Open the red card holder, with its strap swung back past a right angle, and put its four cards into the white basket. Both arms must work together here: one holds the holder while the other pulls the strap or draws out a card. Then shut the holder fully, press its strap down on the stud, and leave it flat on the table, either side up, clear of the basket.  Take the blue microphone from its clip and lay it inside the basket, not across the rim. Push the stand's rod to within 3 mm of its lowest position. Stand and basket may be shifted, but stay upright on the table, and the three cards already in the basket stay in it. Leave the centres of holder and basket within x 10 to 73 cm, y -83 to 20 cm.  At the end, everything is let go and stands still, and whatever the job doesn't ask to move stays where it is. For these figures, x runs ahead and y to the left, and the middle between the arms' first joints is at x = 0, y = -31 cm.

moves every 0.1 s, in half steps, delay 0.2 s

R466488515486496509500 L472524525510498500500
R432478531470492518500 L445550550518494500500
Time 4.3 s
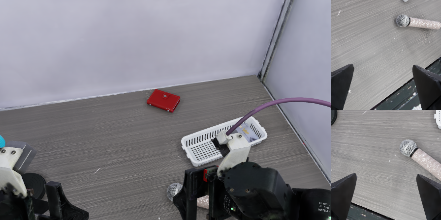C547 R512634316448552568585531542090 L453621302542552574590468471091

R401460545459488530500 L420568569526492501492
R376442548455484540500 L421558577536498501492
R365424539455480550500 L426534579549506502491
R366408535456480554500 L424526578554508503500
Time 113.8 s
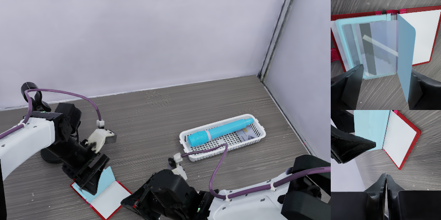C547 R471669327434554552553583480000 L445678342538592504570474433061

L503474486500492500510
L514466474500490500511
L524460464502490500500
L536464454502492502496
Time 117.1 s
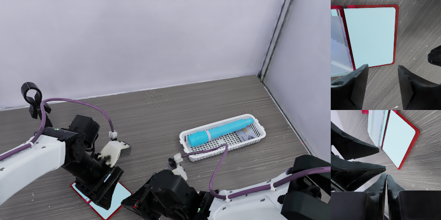C547 R471669327434555552553582480004 L457674330538592506573475437044

R462524533496510520507 L443502539492504500490
R450534545495512525510 L438518542488506500480
R441530549494514529509 L433524547490506498486
R435506556497512532505 L438532540490506498481
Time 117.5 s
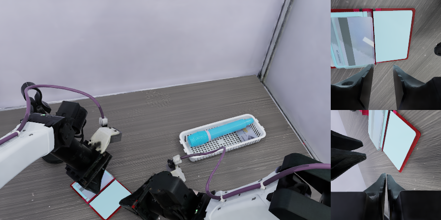C547 R470673328434554552550583478004 L450670338537592511574477437030

R432484559501512533500 L446532532491506496489
R447476550504508527500 L467526522491508494493
R457484542504506519500 L476528515491508494493
R462494537503504513500 L481532512491506494494
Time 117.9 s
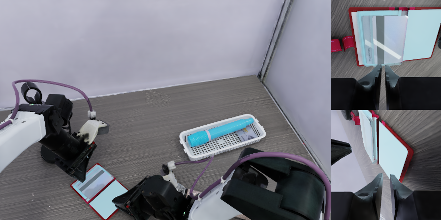C547 R463679332432550554542586472010 L441672345535593510575478437007

R468498534502502511500 L488528510491504494500
R470504535502502509500 L491524504491504494500
R475506532501502506500 L494516501493502492500
R471506531501502506500 L496512501495502493500
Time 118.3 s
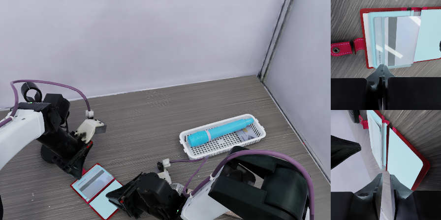C547 R459679335431547555537588472010 L438675348535593509574478436000

R474502525501500506500 L498512500495502493500
R476502526 L496512497493502492500
R478504526 L498512498493502494500
R476506528 L498510498495502497500
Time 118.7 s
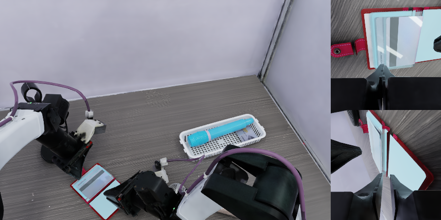C547 R457680337431546555537589472010 L438675348536593508573477436000

R476508528 L500506498
R479508522 L502498498
R484504519 L502496500
R486500518
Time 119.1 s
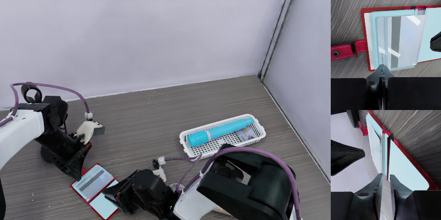C547 R456682339431546555536589471010 L437677348538592505572474436000

R488498518
R488498518
R488498518
R488498516
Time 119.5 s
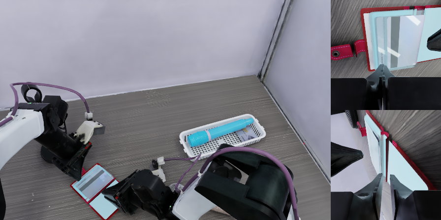C547 R455682339431546555536589471010 L438677348538592505572474436000

R492498509
R495498503
hold
hold
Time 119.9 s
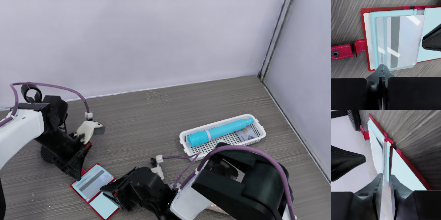C547 R454682341430545556535589472010 L438677348538592505572474436000

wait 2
R498502502
R494502507
R490502508
R490502510
R497506505
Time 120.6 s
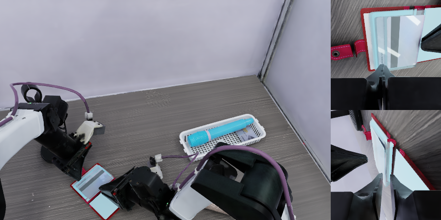C547 R453681342429544556534590472010 L438677348538592505572474436000

R502508502
R504508499
R504508499
R502508498
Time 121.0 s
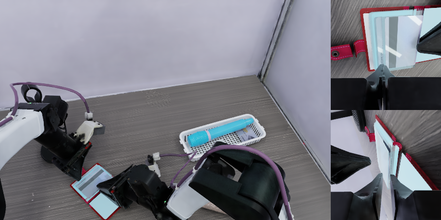C547 R451681343429543556533590473010 L438677348538592505572474436000

R504508499
R504508499
R504508499
R502506498
hold
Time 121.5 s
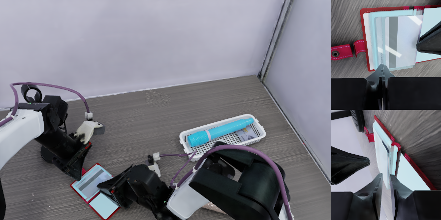C547 R452681343429544556534590472010 L438677348538592505572474436000

hold
hold
hold
hold
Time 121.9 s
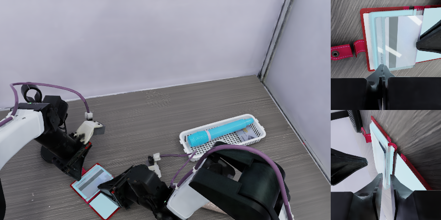C547 R452682343430545555535589472010 L437677348538592505572474436000

R498496502502498500500
R497494504
R497494504
R497496504
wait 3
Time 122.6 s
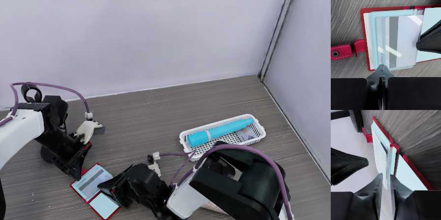C547 R452682343429544555535590472010 L437677348538592505572474436000

L497510504
L495522505
R500500500500500500495 L493530503
R500500500500500500495 L493538503498500500500
R500500500500500500491 L489544502497498504500
L487548501495498505500
L488548500495498505500
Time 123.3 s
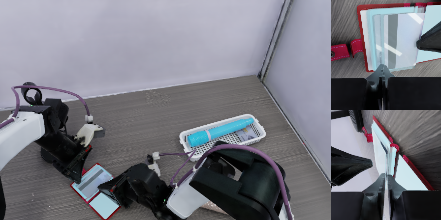C547 R452682343429545555535589472002 L437679346538592504572473436000

R503498496 L490542500495498503500
R505498495 L491538502
R513496488 L493534503
R517496485 L493534503
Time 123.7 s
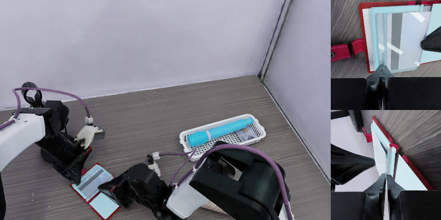C547 R452682343429545555535589472001 L437681346536593504573475436000

R520496484 L493534503
R523494480 L493532503
R525490479 L493532503
R527488477 L493532503
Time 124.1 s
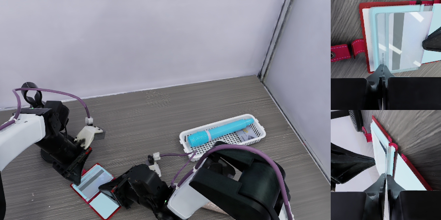C547 R452682343429544555535590473001 L437681346536593504573475436000

R528486475 L493532503
R523486478 L495530503
R518484481 L493530503
R515484487 L493530503
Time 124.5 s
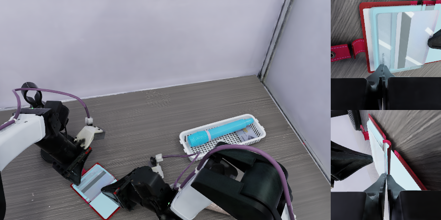C547 R454682342429545555535590473001 L436681346536593504573474437000

R513484486 L493530503
R510484490 L493530503
R505486495 L493530503
R500488500 L491532502
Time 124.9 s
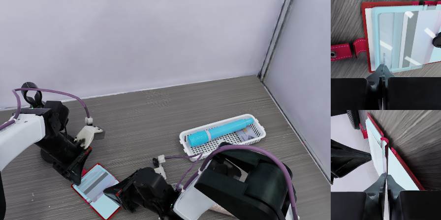C547 R456682340430545555536589473001 L437681346537593504573474437000

R497490504 L491530504
R493488505 L491530504
R493490505 L491530504
R493490505 L491530502
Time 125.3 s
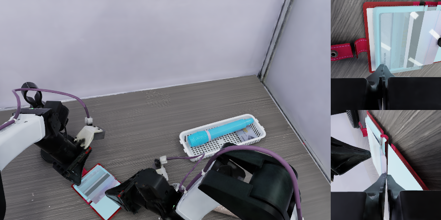C547 R457681339430546555537589472001 L437681346537593504573473437000

R495490505 L491530502
R495490505 L491530504
R493490505 L491530502
R495490505 L491530502
R495490505 L491530502
R495490505 L491530504
R495490505 L491530502
R495492505 L491530504
R495492505 L491530502
R495492505 L491530504
R493492503 L491530504
R493492503 L491530502
R495492503 L491530502
R497494504 L491530504
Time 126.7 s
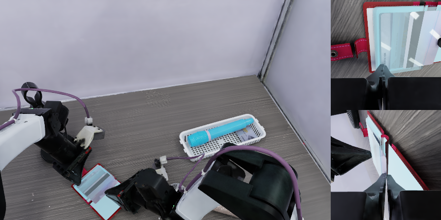C547 R457681339430546555536589472001 L437681346537593504573473437000

R498496502 L491530502
R496496501 L491530502
R496496499 L491530502
R498496502 L491530502
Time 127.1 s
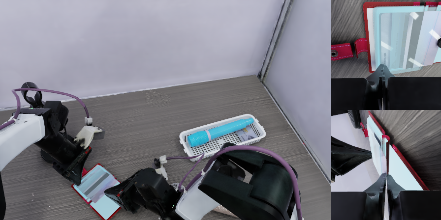C547 R457681340430546555536589472001 L437681346538593504573473437000

L491530502
L491530502
L491530502
R513486486 L491530502
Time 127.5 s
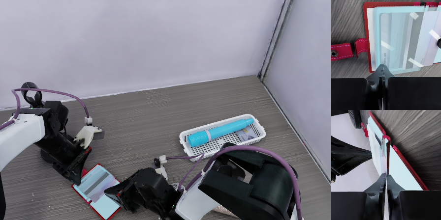C547 R457681340430545555536589472001 L437681346538593504573473437000

R528476475 L491530502
R546466467 L491530502
R561458462498502500500 L491532502
R574458477495504497500 L493532503
R586470489491508492500 L494534501497502505500
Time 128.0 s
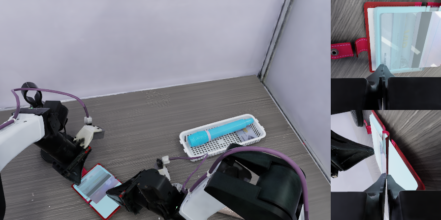C547 R459677338430544556535590473000 L437680346538593504573473438000

R599496504485510485500 L496522499497502504500
R618542514477512471500 L498510498500502502500
R616584510470508459500 L501504496
R616602502462506455500 L501488496500502500514
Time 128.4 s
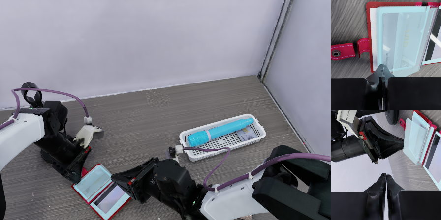C547 R466657340428531562521595476000 L436681347538593504573473438000

R613602495460504455500 L503472496500502500508
R612598493460502457500 L503460496500502500507
R614598493460502457500 L503452496502502500506
R614600491458502457500 L504444499502500500509
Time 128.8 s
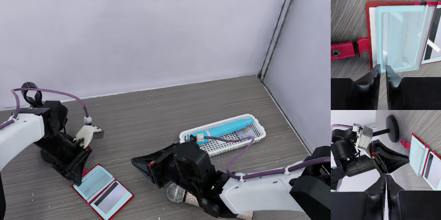C547 R479653349435536567521593470000 L436681346538593504573473438009

R609600488458500457500 L504438501504500499507
R607596488458500458500 L506440501506500499515
R604586491459500463500 L506444501506500499515
R596578491460500465500 L508446500509498498510
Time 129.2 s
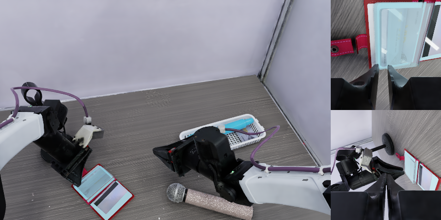C547 R493653356443545569524589461000 L436679346537593502574472438018

R595572495460500467500 L508446500509498498515
R593570493459500469500 L510446500509498498515
R592572491457498471500 L511448496509498498511
R593574487457500473500 L511454494509498498515
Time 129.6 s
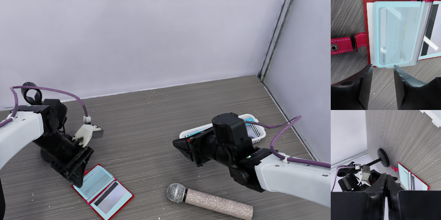C547 R506653363452553570526585454000 L436678345537593503574472439039

R591576484456498475500 L512456492507496497514
R585578483456498476500 L512458492507496497510
R585582483454500476500 L511458496509496498515
R585588485452500478500 L513458497509498498515
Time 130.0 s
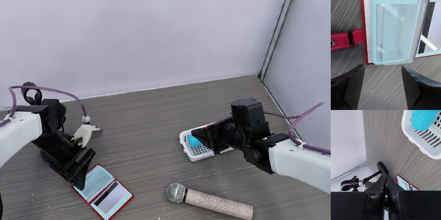C547 R519651371460559570527581447000 L436678344537593503575472440058

R581596482450500477500 L513458499511498498511
R583600483447500479500 L512456502511498498500
R580598480447500481500 L509458504511498498500
R574594477448498483500 L509458506511500498500
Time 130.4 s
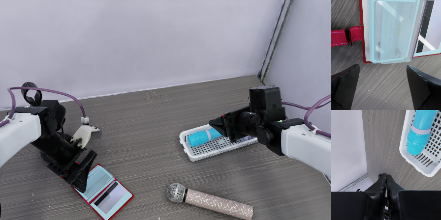C547 R532650379469564570526577442000 L436677343537593503576472442073

R552592464451496488500 L509460504511500498500
R542592456453494490500 L509460504511500498500
R533588452453494492500 L507462504509500498500
R534584456455494493500 L507474504507502497500
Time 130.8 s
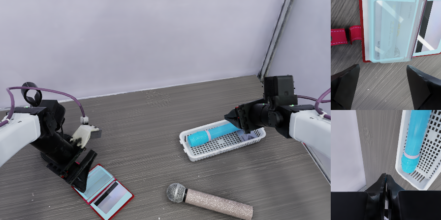C547 R544652385477569568526572436000 L436676343537593504576472442073

R531582458457494493500 L506492499
R524584452457494493500 L506504499
R519586449456494495500 L504506499
R517584448458494495500 L504506499
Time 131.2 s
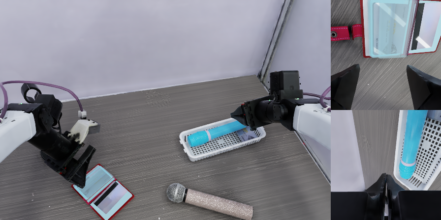C547 R549652388480572566526569433000 L437672344537592509576475441073

R517582448458494495500 L502506498
R519582449460494496500 L502504498
R516580450460494496500 L502506498
R511582447460492498500 L500506498
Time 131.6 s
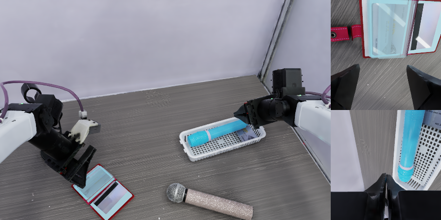C547 R551653389481574565526567431000 L437671344537592509576475440073

R506580444460492498500 L500506498
R500580441462492498500 L500506498
R500578441462492498500 L500506498
R500578441462492498500 L498506500
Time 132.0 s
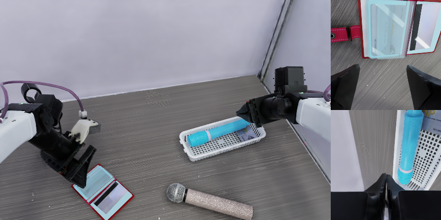C547 R553653390482574564526567430000 L438671344538592509576474440073

R500578441462492498500 L498504500
R500572443464492499500
R498556449469494500500
R499536457477496501500 L499496504
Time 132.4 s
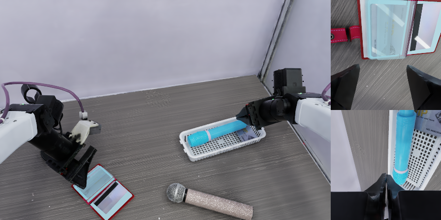C547 R553657388482578560528563427000 L438672344538592508576473440073

R497522467484498501500 L499496504
R499518475487500501500 L499496504
R499512484492500500500 L499498504
R500508490
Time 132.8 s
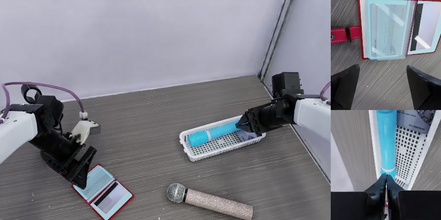C547 R553662384481583553529556423000 L438672344538592508576473440073

R499506494
R500504498
R500504498
hold
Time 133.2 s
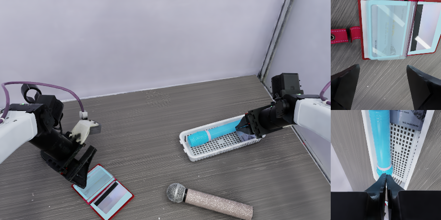C547 R553662382481584550529554421000 L438672344538592508576474440073

hold
hold
R499498504
R499498504
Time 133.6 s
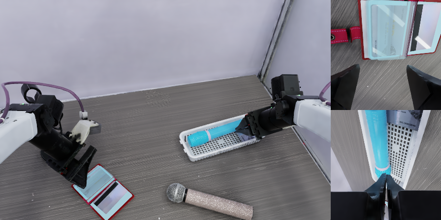C547 R553663382481585550529553421000 L438672344538592508576474440073

R501496504
R501498504
R499496504
R499496504
R499498504
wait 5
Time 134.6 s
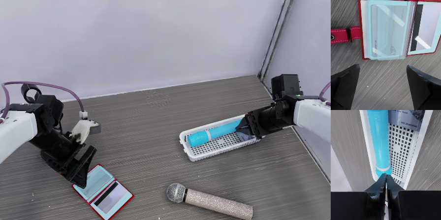C547 R553663382481584550529554421000 L438672344538592508576474440073

R475502483504496503500
R450504465507490504500
R431502449511486504500
R436484462514486503500
R436468474522486504500
R437470477523488507500
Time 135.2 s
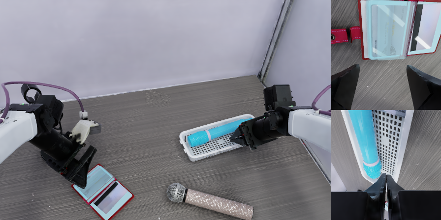C547 R547668375478585548533552422000 L438672344538592508576474440073

R428482463521486506500
R438484467515488505500
R436480472517488506500 L500500500500500500495
R438478475519490506500 L500500502500500500495
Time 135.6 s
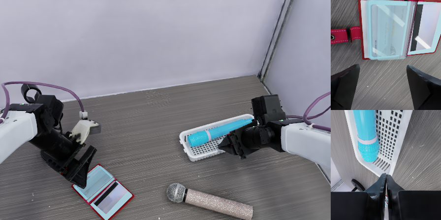C547 R537667368472581551539558428000 L438672344538592508576474440073

R430484463519488506500 L500502502
R441482471517490506500
R440480473519490506500 L500504502498502502486
R440480475519490506500 L500506502498502502486
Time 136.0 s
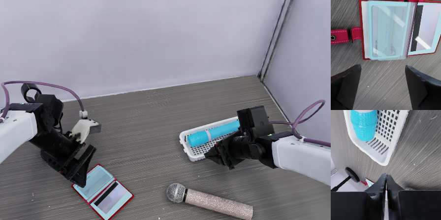C547 R526668361465578552543562435000 L438672344538592508576474440069

R432484465519488506500 L499506504500502500490
R441482471517490508500 L500504500
R442482474519492508500 L500504502500502500486
R440482475519492508500 L500504502500504500486
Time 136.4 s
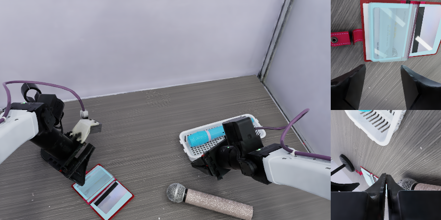C547 R516669354459575552548566442000 L438673345538592508575474440055

R429484467521490508500 L499506504500504500491
R438480475519492508500 L501504504
R442480476519494508500 L502504502500502500486
R439482477519494508500 L501504504500504500486
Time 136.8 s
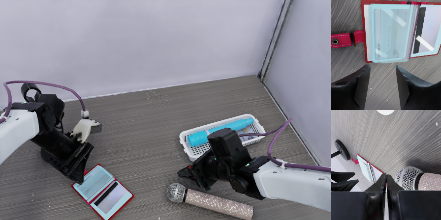C547 R506670347454571553551570450000 L437673346538592508575474439041

R431486469519492508500 L501504504500504500490
R440488473515492507500 L501504504
R442494474515494507500 L502504502498504500486
R440500473515494505500 L502504502498504500486
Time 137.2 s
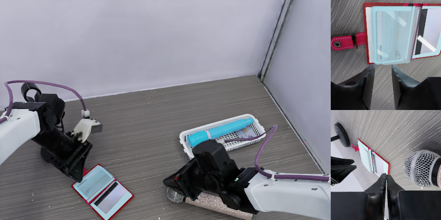C547 R496668340447566553552575459000 L437674347538592508574474438028

R432504465515490505500 L501504504498504500490
R441502471513492505500 L502504500
R441500480513492505500 L502506500498504500486
R434498484514494503500 L502506500500504500486
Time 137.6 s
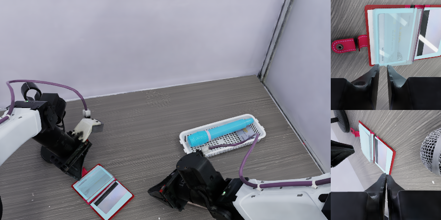C547 R487669333442563552554577467000 L437674348538592507573474437014

R431498486514492503500 L502508502500504500493
R415496495515490499500 L502518502
R405488515517490497500 L502530502
R423480525516494499500 L502526500
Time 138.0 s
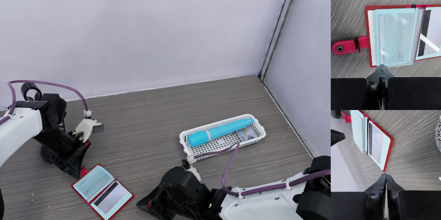C547 R480674327440563549558577473000 L437675348538592506573474436000

R434490531514494493500 L502526500
R452500535511494486500 L502526498
R451504541510494484500 L503530496
R467504530509496486500 L502530492
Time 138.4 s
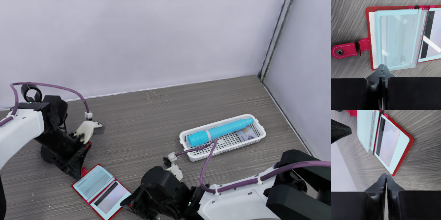C547 R469674329439562549560577478000 L437677348538592505572474436000

R479508524508496483500 L500530490
R483510521506496483500 L500528490496502501500
R476506526505496485500 L498526489
R477506524507496487500 L498526489
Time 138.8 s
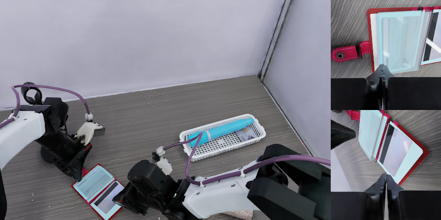C547 R464676332441564549565574481000 L437679348538592505572474436000

R483506521505498487500 L498522491497500504500
R485506521504498489500 L496520491
R483502523504498489500 L496522489
R483500523506498489500 L496524489
